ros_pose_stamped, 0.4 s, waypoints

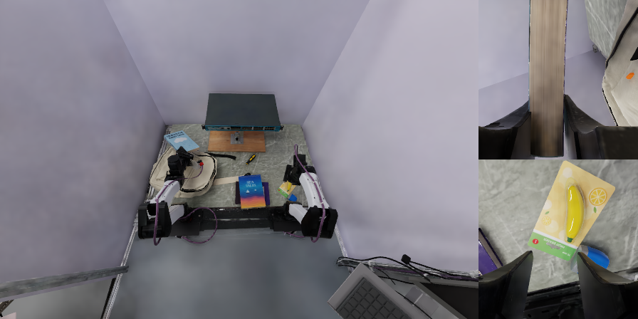R 185 -330 95, 33 -10 -94, -31 -95 -1, 46. L 360 336 188, 95 -8 -29, -26 24 -93, 22. Camera -180 12 975, 51 -3 -86, -2 -100 3
right_pose: {position: {x: 0.1855, y: -0.3298, z: 0.0948}, orientation: {x: 0.972, y: -0.158, z: 0.173, w: 0.025}}
right_gripper: {position: 0.0456}
left_pose: {position: {x: 0.3599, y: 0.3356, z: 0.1880}, orientation: {x: -0.476, y: 0.646, z: -0.392, w: 0.449}}
left_gripper: {position: 0.0223}

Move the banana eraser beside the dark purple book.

right_pose: {position: {x: 0.1867, y: -0.3421, z: 0.0860}, orientation: {x: 0.970, y: -0.165, z: 0.176, w: 0.032}}
right_gripper: {position: 0.0447}
left_pose: {position: {x: 0.3214, y: 0.1853, z: 0.1895}, orientation: {x: -0.406, y: 0.690, z: -0.435, w: 0.411}}
left_gripper: {position: 0.0002}
